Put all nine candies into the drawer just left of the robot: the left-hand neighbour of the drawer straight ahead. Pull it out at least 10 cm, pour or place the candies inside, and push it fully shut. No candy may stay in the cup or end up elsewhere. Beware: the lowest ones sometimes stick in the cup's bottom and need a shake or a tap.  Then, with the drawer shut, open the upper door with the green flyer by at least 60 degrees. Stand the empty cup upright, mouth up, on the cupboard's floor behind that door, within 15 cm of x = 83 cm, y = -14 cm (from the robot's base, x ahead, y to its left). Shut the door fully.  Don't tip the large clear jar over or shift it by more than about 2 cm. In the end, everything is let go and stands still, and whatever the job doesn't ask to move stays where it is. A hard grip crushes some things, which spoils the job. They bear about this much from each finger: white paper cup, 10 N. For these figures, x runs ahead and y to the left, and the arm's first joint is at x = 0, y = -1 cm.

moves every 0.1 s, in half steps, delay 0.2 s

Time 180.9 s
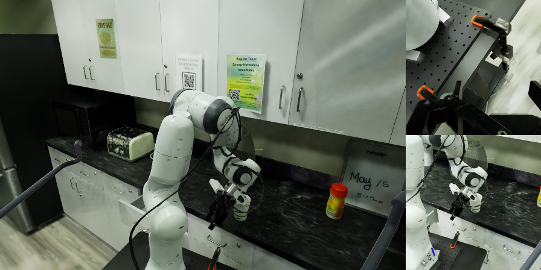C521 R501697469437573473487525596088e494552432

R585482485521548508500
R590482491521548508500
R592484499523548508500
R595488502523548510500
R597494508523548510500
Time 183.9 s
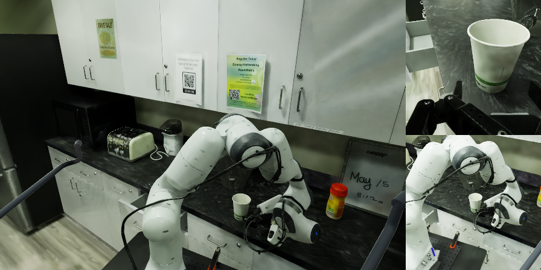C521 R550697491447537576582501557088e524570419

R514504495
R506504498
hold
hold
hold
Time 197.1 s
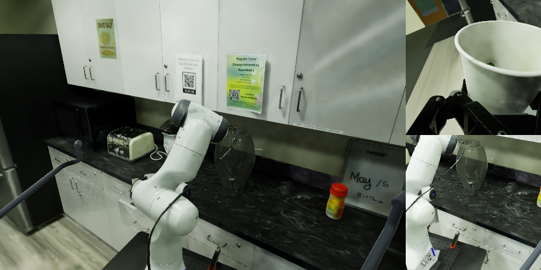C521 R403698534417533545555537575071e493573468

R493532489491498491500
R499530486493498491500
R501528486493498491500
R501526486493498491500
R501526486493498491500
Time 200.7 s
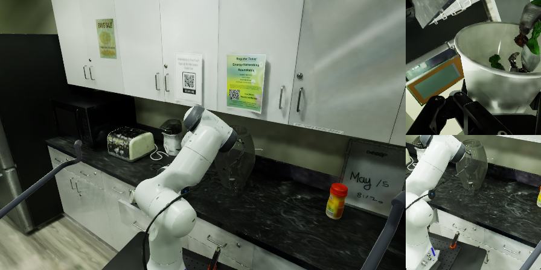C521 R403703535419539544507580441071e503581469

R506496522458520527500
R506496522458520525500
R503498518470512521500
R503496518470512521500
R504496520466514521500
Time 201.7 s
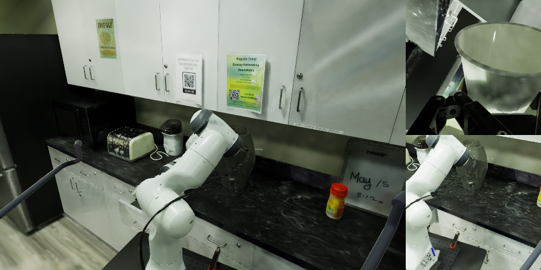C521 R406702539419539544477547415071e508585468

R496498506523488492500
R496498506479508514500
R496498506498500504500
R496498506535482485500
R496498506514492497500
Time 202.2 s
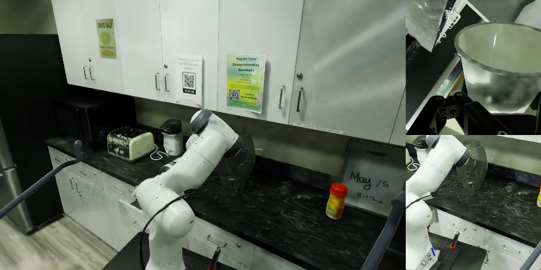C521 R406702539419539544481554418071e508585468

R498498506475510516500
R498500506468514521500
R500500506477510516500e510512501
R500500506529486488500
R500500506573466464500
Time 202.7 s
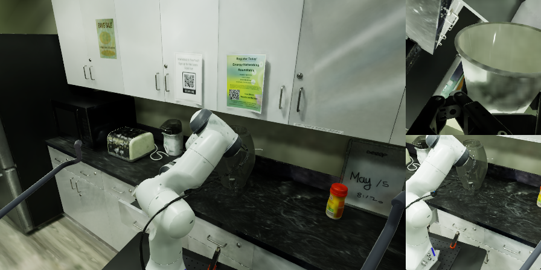C521 R406702539419539543478549416071e508585469

R500500506608450447500
R498498506623442438500
R498496504631438433500
R498494504635436429500
R500494504637436429500e430450504
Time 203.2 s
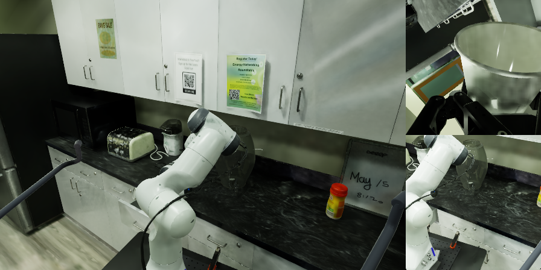C521 R406703540418538544510584447071e505583469

R500494502637436429500e430452502
R502494502637438429500
R500492500635440431500
R502492498635440431500
R502494496635440431500
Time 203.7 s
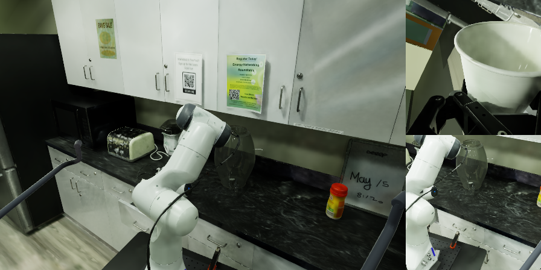C521 R405703540418538543554577535071e496578471

R504494494596456452500
R503496492558474471500
R503496492529488488500
R503496492514494495500
R503498492508498499500
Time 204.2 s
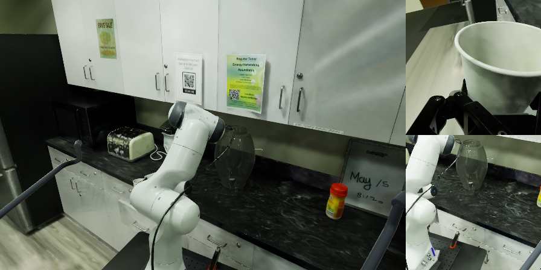C521 R405702541418538543552520583071e490574471

R501498490
R501500490
R500500494
hold
hold
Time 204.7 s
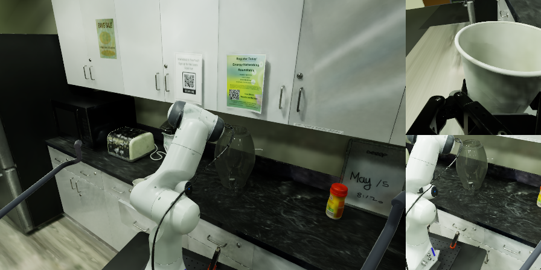C521 R406702540418537543551515585071e489574471

hold
hold
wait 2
R537476483508498495500
R574450468517496489500
R597440462519498488500
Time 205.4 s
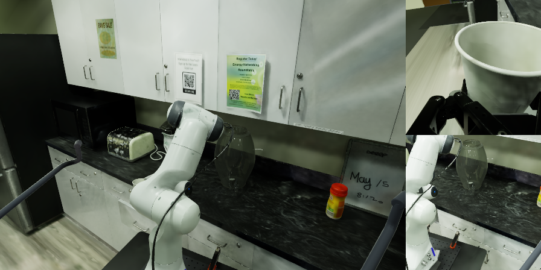C521 R406702540418537543551515585071e489573470

R609438459519498488500
R605444457515498489500
R573462464511496493500
R570472470506498496500
R574480476502500498500
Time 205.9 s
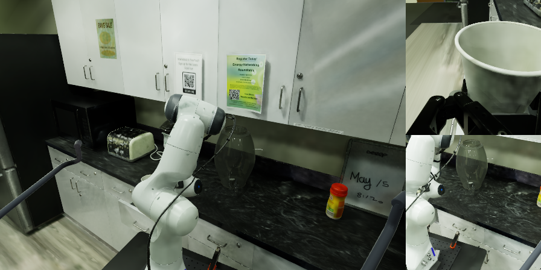C521 R422693537421537549554503584071e489563459

R587484479500502500500
R571488484
R575488484496502502500
R577488482496502502500
R587486481496504502500
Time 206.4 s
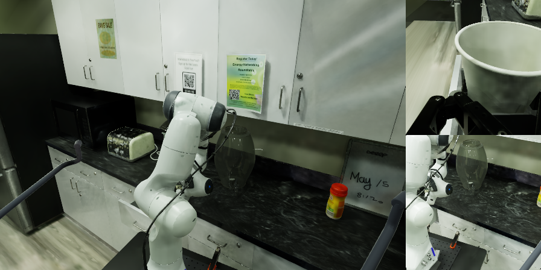C521 R435690535423537552556498583071e489558452

R571488482
R573490480494504502500
R575490480494504502500
R585490479494504502500
R571492480
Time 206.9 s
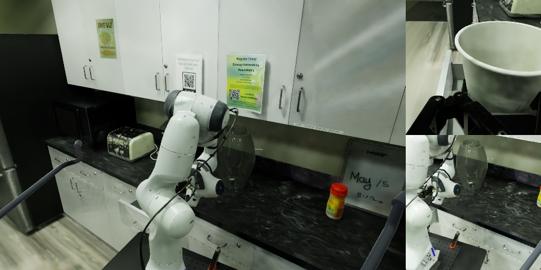C521 R450688533426537557560498580071e491556447

R574494478494504502500
R576496478494504502500
R586496477494504502500
R571498480496502502500
R575498482496504504500
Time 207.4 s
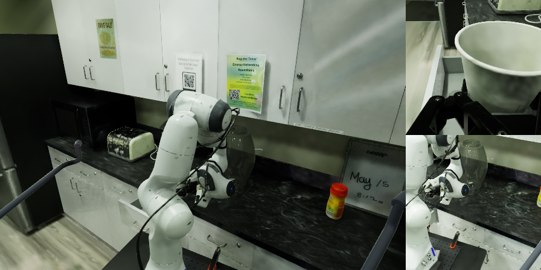C521 R465687531429537560564498577071e492555443

R581500481496504504500
R591500481494506504500
R575502486494504502500
R579502484496504502500
R581502481496504502500
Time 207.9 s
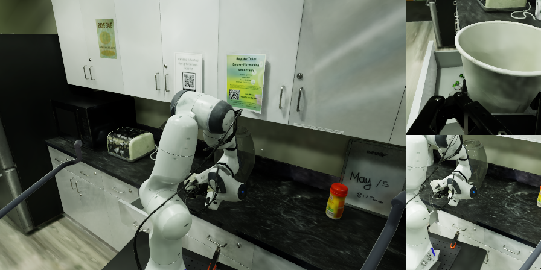C521 R479686528433537564569498573071e495555439

R591500479496506504500
R577502482494504504500
R579502480494504504500
R580504477494504504500
R590504475494504504500
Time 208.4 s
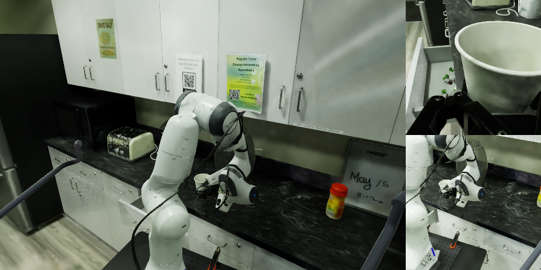C521 R494685525437537568573498568071e498555436

R574506478496504504500
R580510475496504504500
R582516473496504504500e538520499
R592518468494504504500e544524498
R574522476495502506500
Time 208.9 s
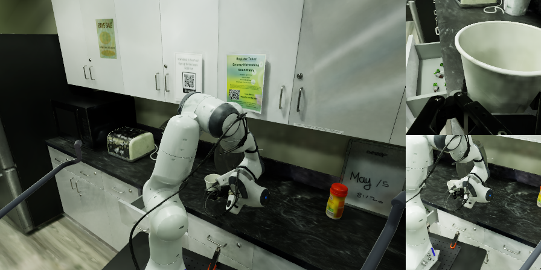C521 R507683521441537572577497564071e500555433

R574530476495502506500
R576538474495502506500
R588544469495504506500
R574542472495502506500
R576550468496504506500
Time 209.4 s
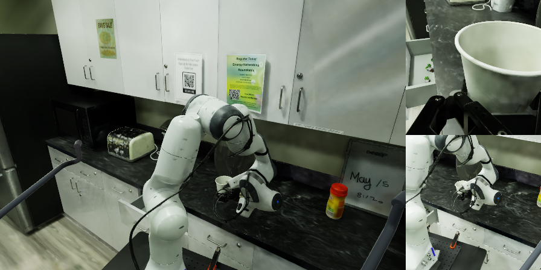C521 R521683517445537575580497560071e504557432

R575558466496504506500
R577564466496504506500
R566558469496500506500
R546566478496498504500
R529570486496496504500
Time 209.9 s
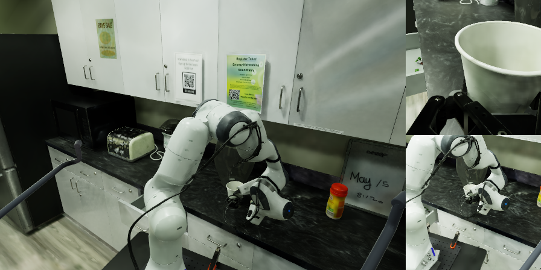C521 R534688512450538578584498554071e511561431

R515572491498494504500
R511572491498494502500
R511566489498494500500
R513560489498494500500
R515554489
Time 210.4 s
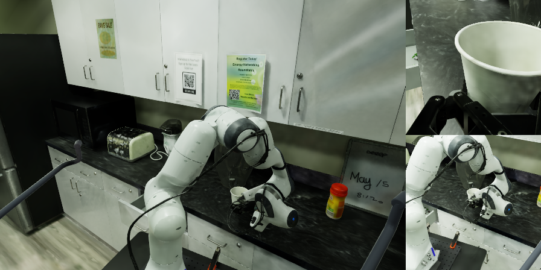C521 R538694510450537579585500553071e516566432

R515552489
R513552489
R511548489
R511546489
R511546489
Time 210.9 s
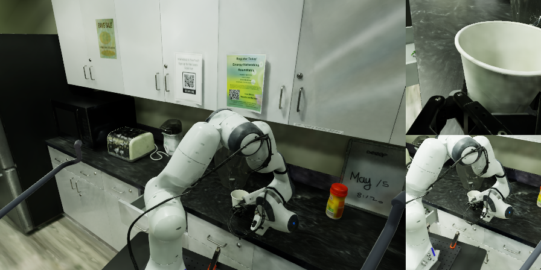C521 R539699510450536579585500553071e520569433

R511542489496496498516
R509538487496496498516
R509536487496496498513
R509534489
R509534489
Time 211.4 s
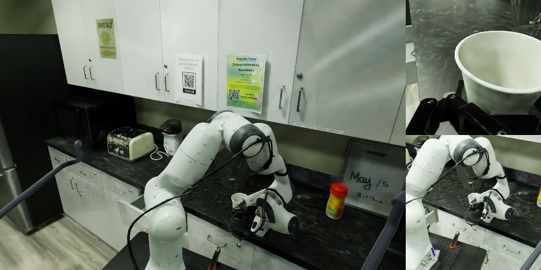C521 R539701510450536579585500553085e521571433

R509534489
R507532491
R504524496
R500514500
R498504504
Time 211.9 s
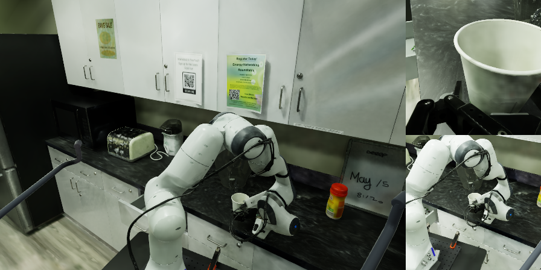C521 R540703509450538578584501554087e522572433

R498496504
R498494502
R498494500
R500494498
R500494496
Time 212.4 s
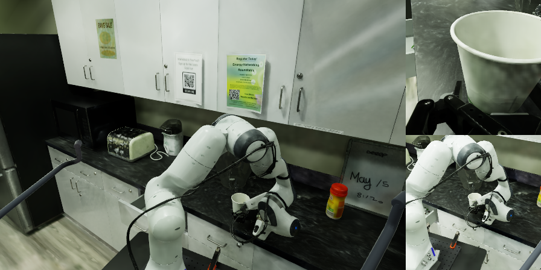C521 R540706509449537577583500555087e524574433

R500494496
R498494496
R498494498
R498496498
R496496498
R496498496
R494498496
R494500496
hold
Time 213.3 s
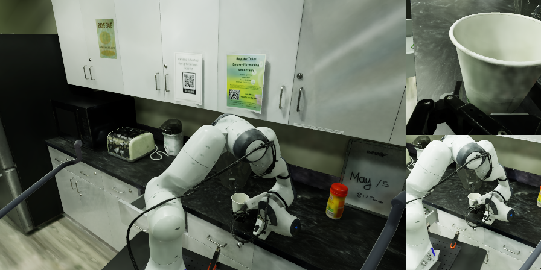C521 R541705509449538577583500555087e524574433

hold
hold
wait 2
R518496476
R534492451
R550486430
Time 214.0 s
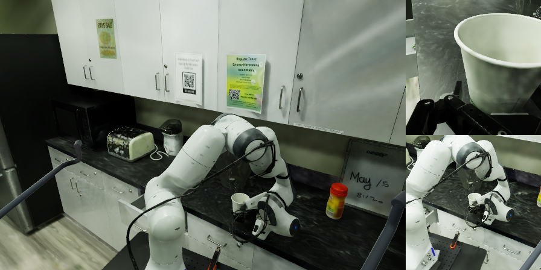C521 R540705508449538577583500555087e524573433

R545482440
R535476435502498502500
R525474432498492500500
R518470422496490496500
R513472443498492498500
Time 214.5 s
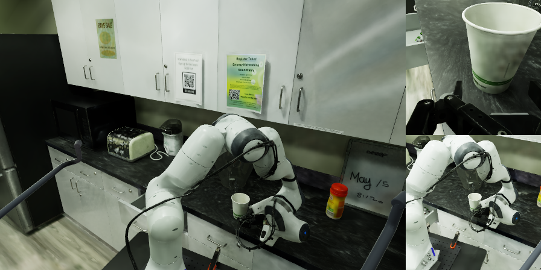C521 R546704496450541576584500555087e523572428

R493468442494490495500
R471468436487484493500
R454466427483480489500
R462470447487486491500
R454470452483484487500
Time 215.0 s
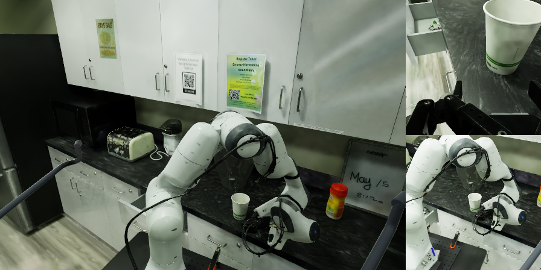C521 R548701485447547571580500560087e521568425

R440474451479478486500
R438478455479478486500
R425476464477472484460
R415478471476468482460
R430482480481474486460
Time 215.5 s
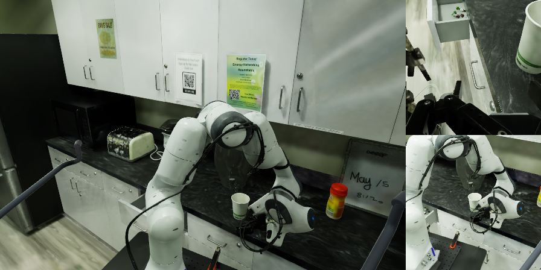C521 R538696473442559557571502570086e509558423

R423486492481472486460
R418490499479468484460
R434494501483474487460
R427496512481470486460
R421498516481466484462
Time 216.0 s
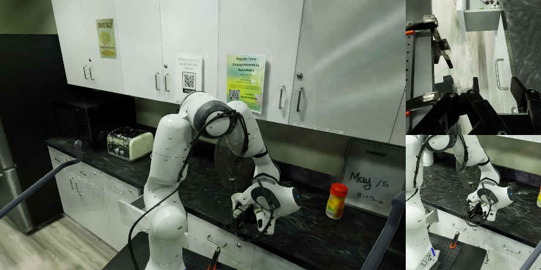C521 R525694470439570537557506582042e496551424

R437500513485472487471
R431502520483468485480
R428504522483466485489
R443504519487472487500
R436506525485470485500
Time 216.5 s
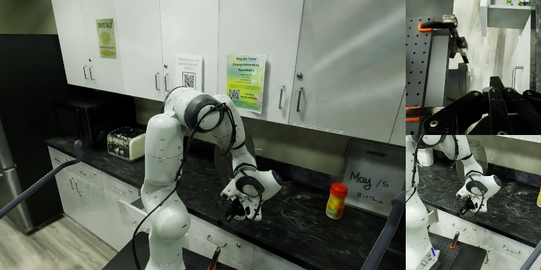C521 R512694472440578517541512590001e486548425

R430508530485466483500
R442506525487472487500
R434508531487470485500
R431510536487466483500
R442510531487470487500
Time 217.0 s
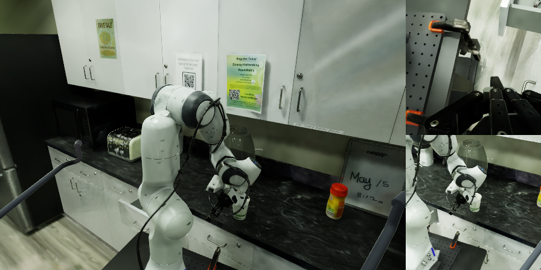C521 R500695477446584498525518595000e480547427

R433510538489470485500
R429512542489468485500
R433512540491470485500
R425514544491470485500
R422516549491468487500
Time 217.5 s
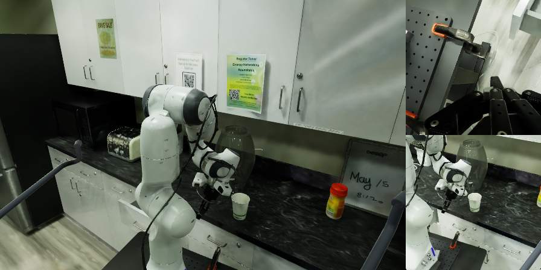C521 R488696483457588482509524597000e475547430

R420518551491468487500
R414520557493468487500
R411524559495470488500
R407524562495470488500
R428522550496478494500
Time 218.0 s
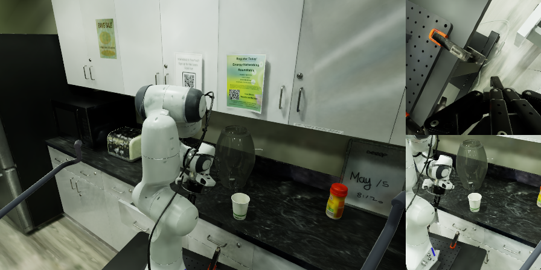C521 R475698489473592471493528596000e471547433

R425522546496478494500
R422526547497476492500
R410528549499474490500
R419524543500478494500
R413526539500478494500
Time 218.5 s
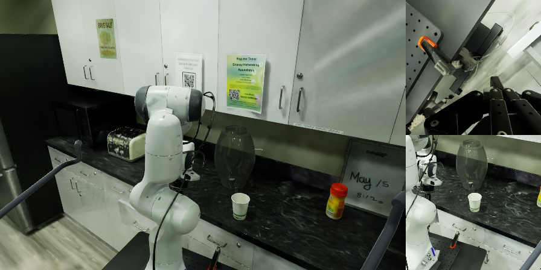C521 R462700495487593467481531593000e470549439

R413528537501476492500
R405532538503472490500
R418528531502478494500
R414530527502478494500
R412534525504476494500
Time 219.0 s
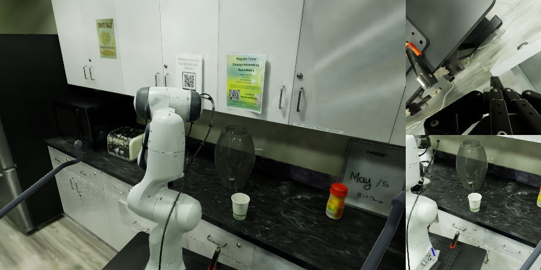C521 R449703500501595469469530590000e468551445

R408536526505472492500
R397544520507470491500
R393548519507468489500
R401550516507470491500
R407556514509470491500
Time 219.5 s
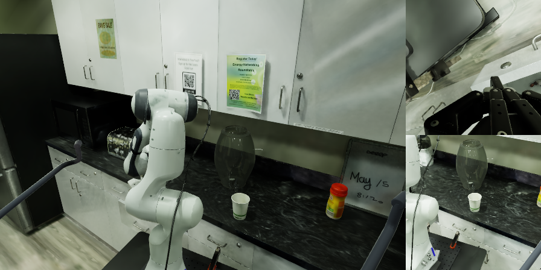C521 R434707503514596475457528586000e464554451

R411564513509468491500
R421564512509472491500
R423574512509470489500
R425582514509470487500
R433582513509472487500
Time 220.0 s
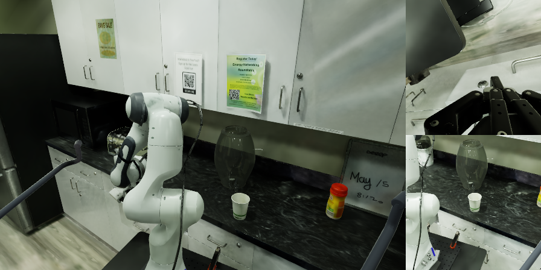C521 R419714503525596488442524578000e456559459

R439594515509472487500
R447604518511470485500
R458602522511472485500e414582551
R466610525513474483500
R472616530514472481500
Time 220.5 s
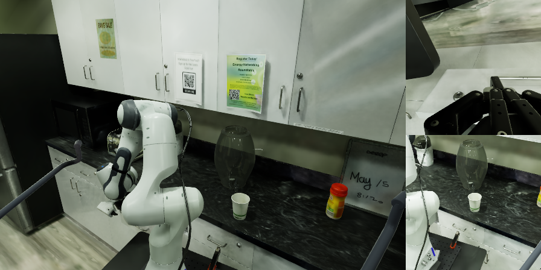C521 R409725504534594503430523568000e445568466

R477612532515474483500
R492604545513478483500
R509592557511482485500
R521568566507488487500
R529548566503492490500
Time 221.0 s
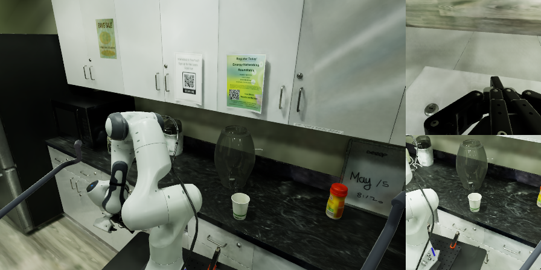C521 R405740507540590517422523558000e432579471

R531534564502496494500
R533524560500496494500
R542522567498494496500
R553522584496494496500
R551522580496494496500
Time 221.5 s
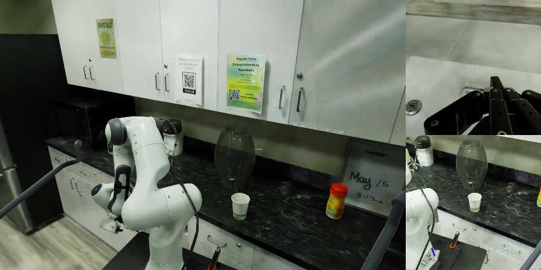C521 R409745516542588521422523558000e431585475

R558522592496494496500
R562522595498494494500
R564522599498492494500
R553522584498492494500
R551522580496492496500
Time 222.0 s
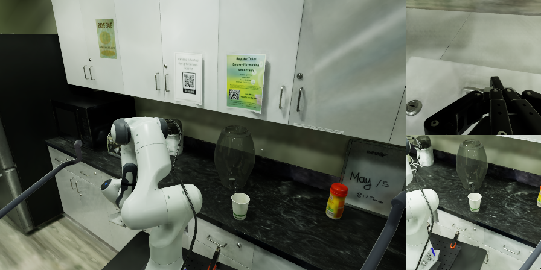C521 R416745526542588521422523558000e435586477

R546522575496492496500
R544522571496492496500
R539522565496494496500
R535522559498494496500
R530522552498494496500
